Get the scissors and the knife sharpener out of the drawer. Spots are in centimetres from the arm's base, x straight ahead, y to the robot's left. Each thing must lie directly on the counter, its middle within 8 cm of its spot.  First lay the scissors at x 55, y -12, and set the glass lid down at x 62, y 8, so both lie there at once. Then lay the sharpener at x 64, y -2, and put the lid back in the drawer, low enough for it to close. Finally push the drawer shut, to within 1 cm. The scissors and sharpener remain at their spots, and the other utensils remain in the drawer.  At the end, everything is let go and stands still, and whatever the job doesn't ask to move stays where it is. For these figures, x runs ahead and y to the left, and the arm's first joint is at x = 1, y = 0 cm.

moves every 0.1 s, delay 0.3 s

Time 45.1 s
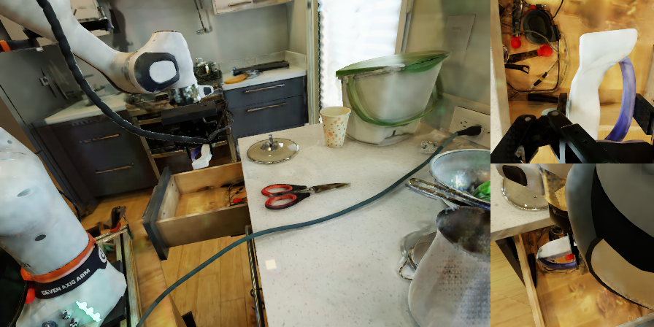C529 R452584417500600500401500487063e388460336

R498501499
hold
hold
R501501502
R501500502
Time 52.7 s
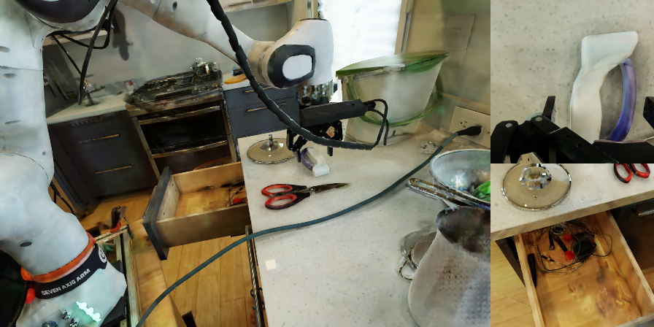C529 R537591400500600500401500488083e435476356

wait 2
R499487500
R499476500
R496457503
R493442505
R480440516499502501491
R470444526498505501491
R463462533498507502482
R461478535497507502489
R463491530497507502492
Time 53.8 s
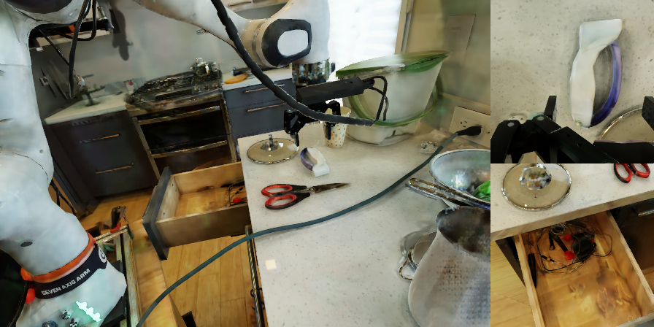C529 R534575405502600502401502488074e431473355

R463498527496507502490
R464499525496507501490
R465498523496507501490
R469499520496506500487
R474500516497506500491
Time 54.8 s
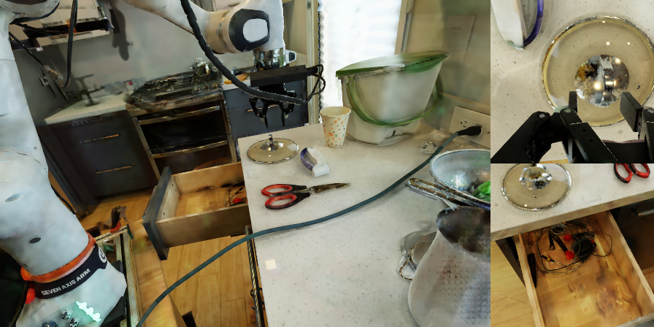C529 R512572429498600502400498501045e422470358

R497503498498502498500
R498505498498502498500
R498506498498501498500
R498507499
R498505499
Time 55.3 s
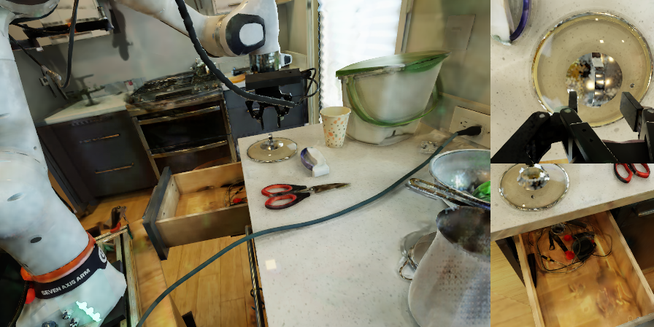C529 R510574430499600502400498502045e421470359

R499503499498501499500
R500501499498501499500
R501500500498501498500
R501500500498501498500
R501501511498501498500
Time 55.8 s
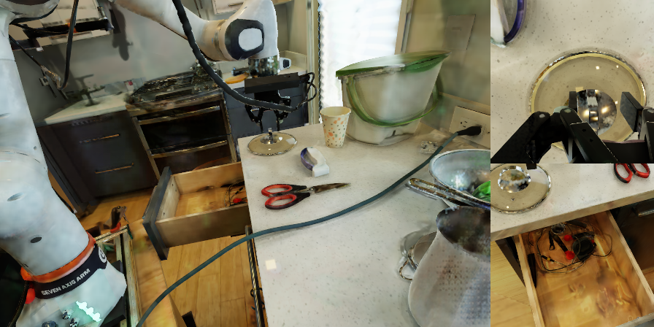C529 R509576430499600502400498502045e421470359

R501502522
R501505533
R504507539
R507514531
R509520520
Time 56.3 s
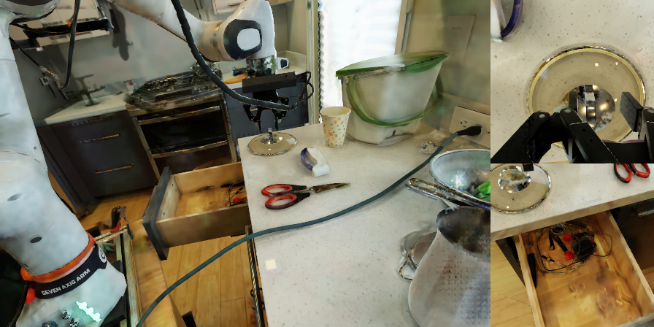C529 R507576435500600501400500503045e422471360

R510520510
R510518505
R509512504
R508508503
R508505503
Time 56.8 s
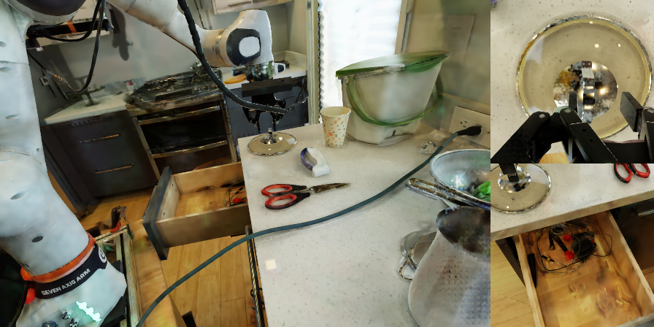C529 R507582441500600501400500503045e424473364

R508503503
R507502502
R507501502
R507501502
R507501502
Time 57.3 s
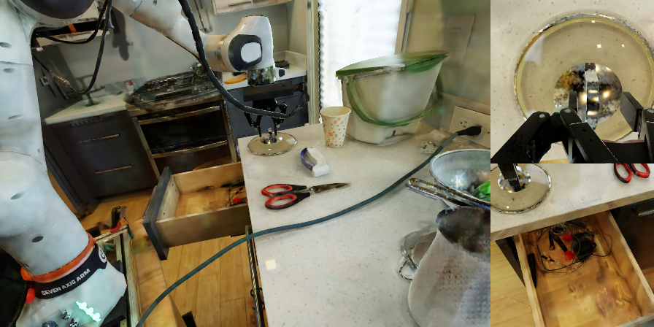C529 R507584441500600501400500503045e426474365

R506501502499500500460
R505501502499500500460
R503501501499500500460
R501500500499500501467
R499499499499500501476
R498499498499500501485
R497499498499500501485
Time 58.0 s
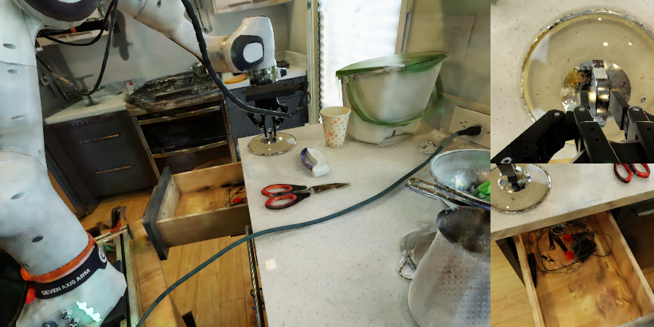C529 R510585442501600500400501503015e427475366

R497499498499500501485
R497499498
R498499499
hold
hold
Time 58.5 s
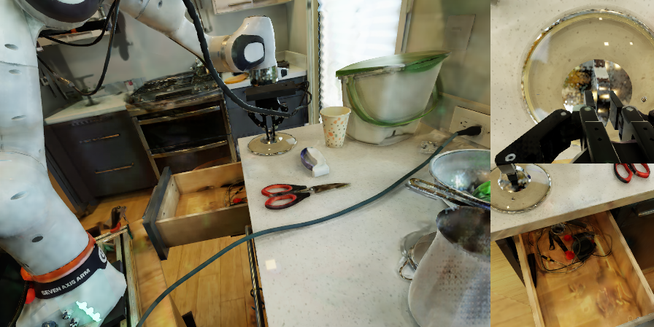C529 R509585442500600499400500503015e427476366

R499488500
R499476500
R500468500
R501463500
R500469500
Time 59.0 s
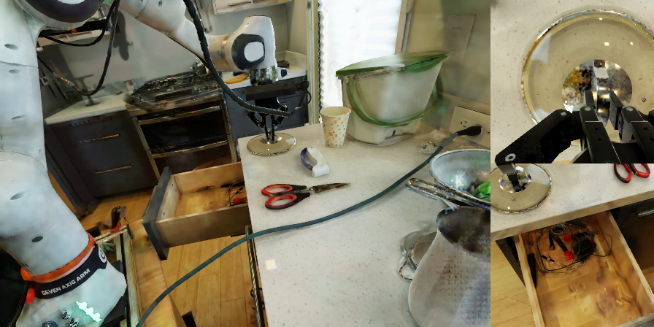C529 R509584442499600498400499503015e427475366

R500478499
R499487499
R499492499
R499493499
R499493500
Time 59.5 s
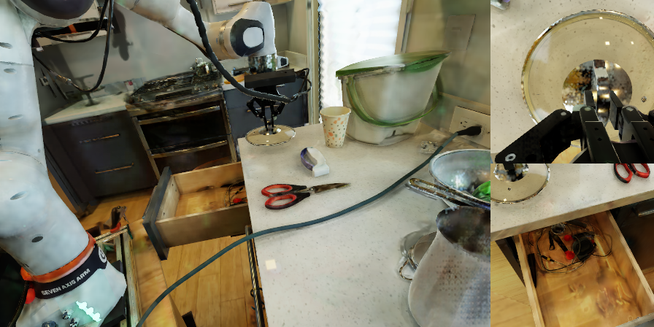C529 R509576442499600498400499503015e426474365

R499493500
R499494499
R499496499
R499499499
R498502498
R498503498
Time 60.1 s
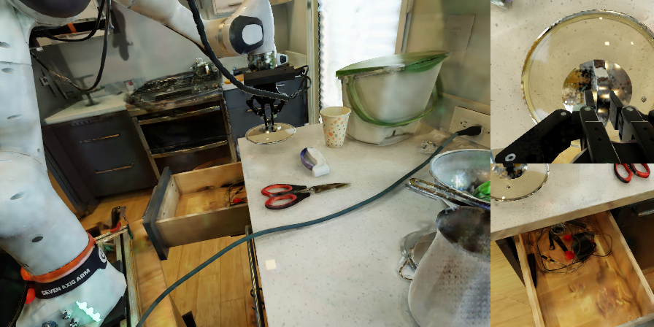C529 R510574442500600499400500503015e425474364

R499502499
hold
hold
hold
hold
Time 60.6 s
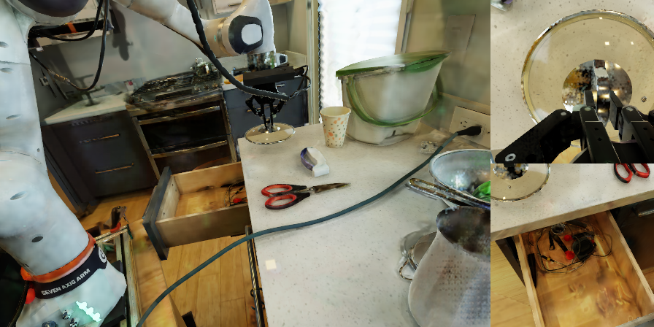C529 R509575442500600499400500503015e424473364

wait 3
R489501496501504500490
R477501491501508500490
R464500486501512500490
R455498483501515499490
R452497482501515499490
R450496481501516499490
R450497480501516499490
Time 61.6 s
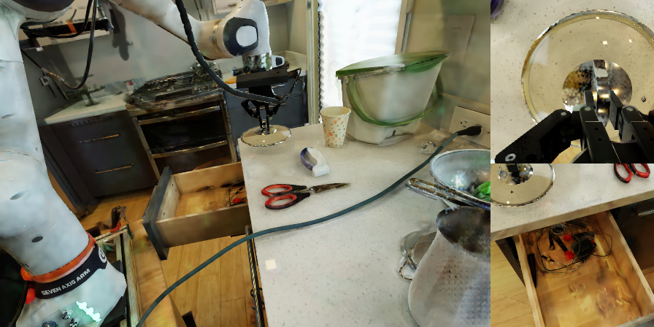C529 R502575439500600499401500513015e420470361

R451497480501517499490
R451498480501517499490
R451497480501517499490
R452497480502517499490
R452497480502517499490
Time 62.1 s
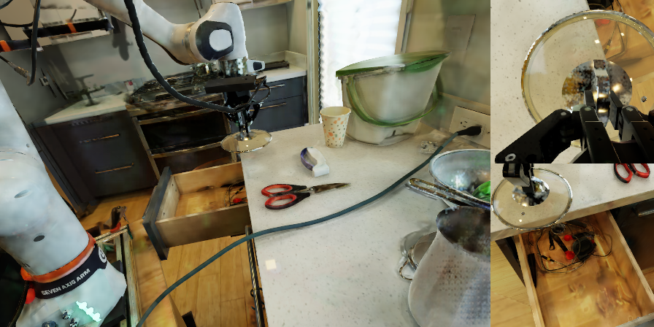C529 R483575431499600498406500534015e408464351

R451497481502517499490
R451496482502517499490
R450496483503518499490
R450496483503518500490
R451496483503518500490
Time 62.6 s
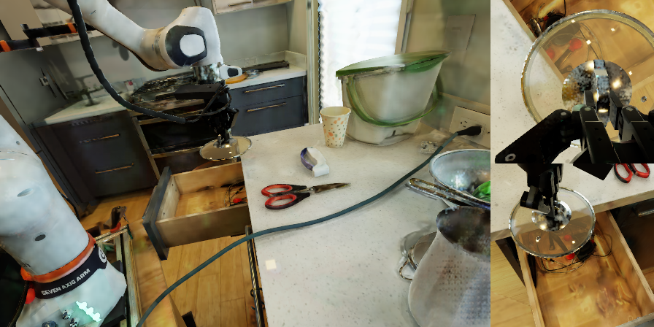C529 R468575424500600497414502551015e397461342

R453502484503519500490
R453507485503521500490
R463508489503517500490
R471518493503511500490
R477528496503507500490
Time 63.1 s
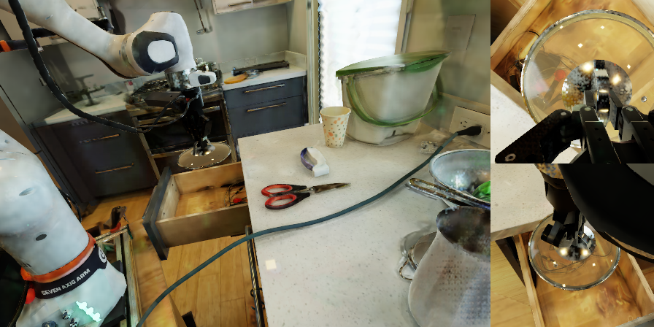C529 R451576416500600497428502570015e386460332

R480535498503504501490
R485542501503503501490
R491545505502502502490
R495548508
R497550510501501503490
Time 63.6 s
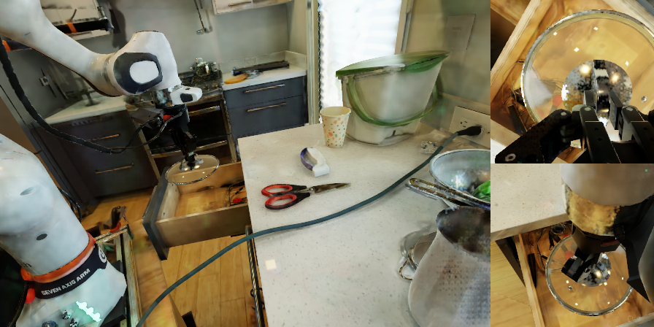C529 R443586411502600498435503576015e382461330

R499553511
R500553511
R501539510
R502536509
R504532508
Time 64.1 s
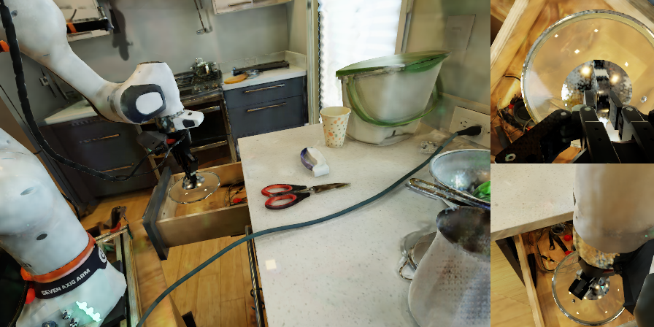C529 R441604411501600500435501576015e391460339

R505530508
R504528508
R504525508
R504519508
R504516509
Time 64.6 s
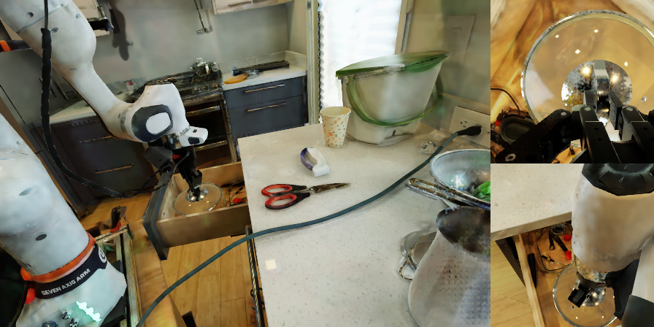C529 R441614411501600500435501576015e399461348

R505514509
R505513509
R505514509
R506515508
R506514508
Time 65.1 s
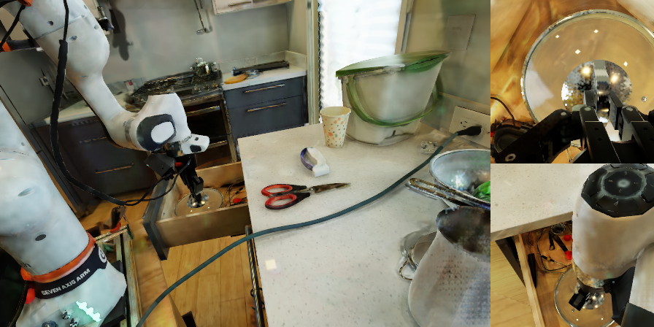C529 R440619411500600499435501576015e403463352

R506512508
R507509507
R507506507
R507505507
R507504507500501500530
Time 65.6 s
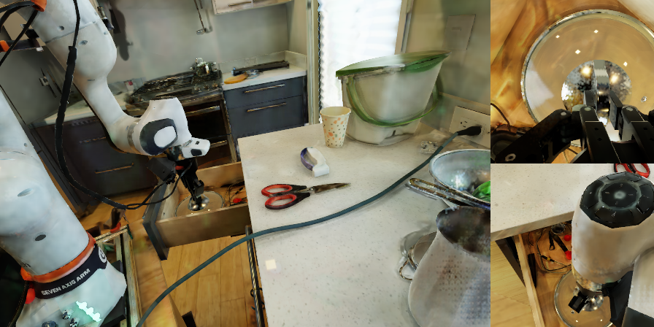C529 R440622412500600499435501576015e406464355

R507504506500501500530
R506504505500501500530
R504505502500501500522
R500505500500500501513
R498504500500500501505
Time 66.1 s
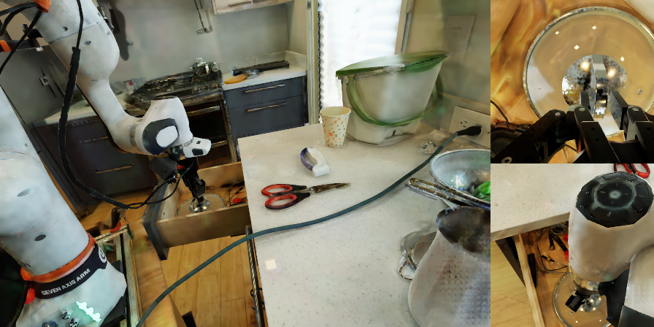C529 R442621413501600500436500576031e407464356

R498502500
hold
hold
hold
hold
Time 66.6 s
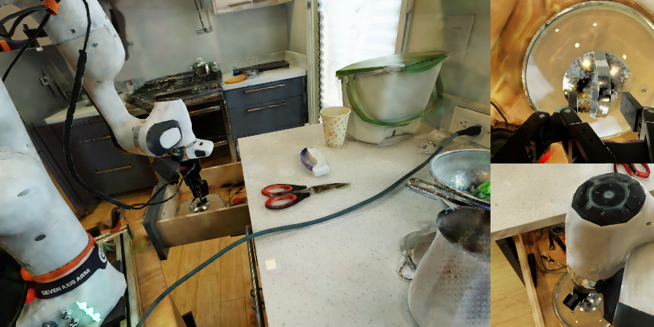C529 R442623413500600500436500577045e409465357

hold
hold
hold
hold
hold
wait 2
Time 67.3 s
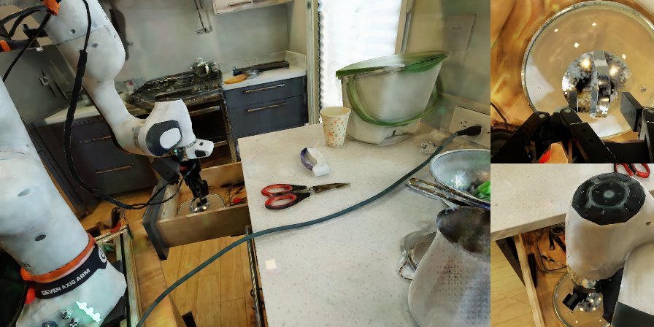C529 R442623414500600500436500577045e409465357

hold
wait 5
R499500498
R498500498
R499500498
hold
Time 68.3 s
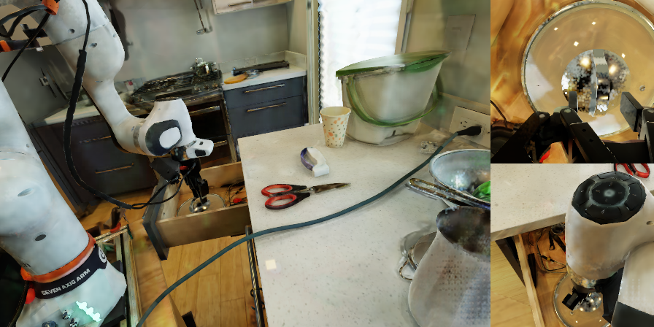C529 R442623414500600500436500577045e408465357

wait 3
R499488500
R499475500
R498455500
R497438499
R482434500499502499494
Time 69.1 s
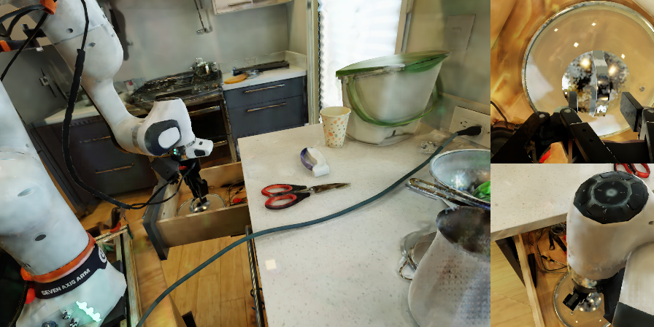C529 R442621414500600501436499577045e405464354

R466436502499505499494
R454456503499507499486
R449475502499509499491
R449490501499511499492
R451498502498511499491
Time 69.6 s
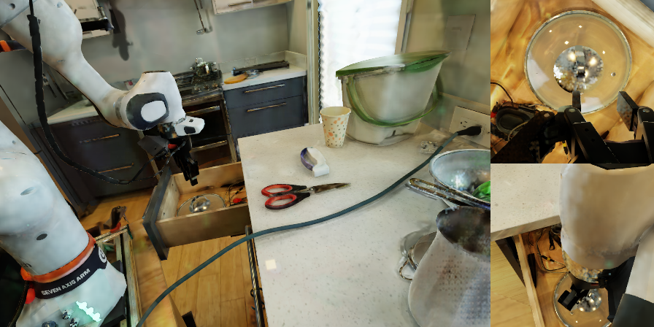C529 R435601416499600501437499578036e390460341

R452500503498512500491
R453500505498512500491
R452499506499512500490
R452499506499512500491
R452499506499511500493
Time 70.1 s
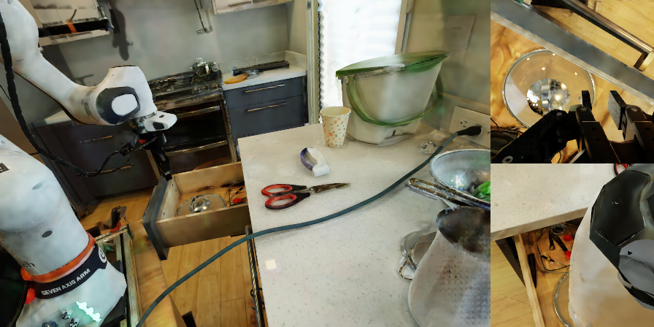C529 R415599418500600501446499584020e380461332

R467499503498509500500
R470508503498509500493
R470517503498509500493
R467523505499509500495
R473532506499507500500
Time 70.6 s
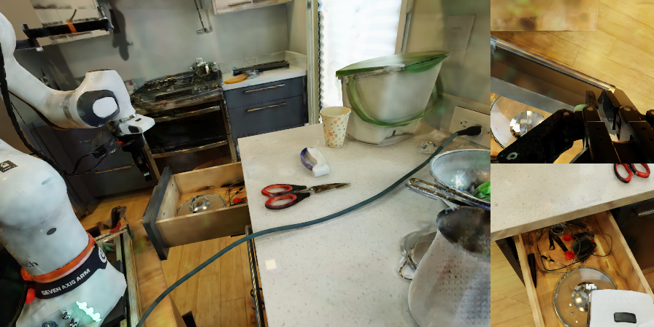C529 R400599420500600501454499589009e377461331

R482536506499506501500
R490536506499504502500
R496533506499503502496
R498529507499503502514
R498522507499503501500
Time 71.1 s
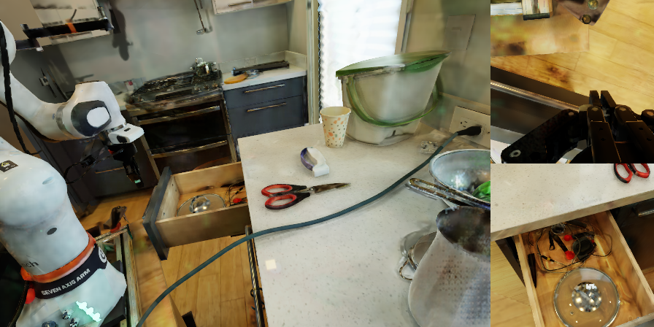C529 R392607420502600500459500591004e379461336

R497518507
R496515508500502501493
R496515509500502501486
R496515508500502501488
R496515508500502502500
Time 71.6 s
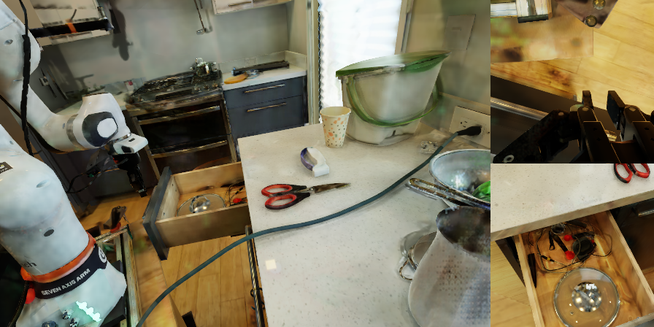C529 R392614420502600499459501591016e384461345

R496515508500503502500
R496512508501503502500
R495509509501503502500
R495506509501502502496
R495505508500502502514
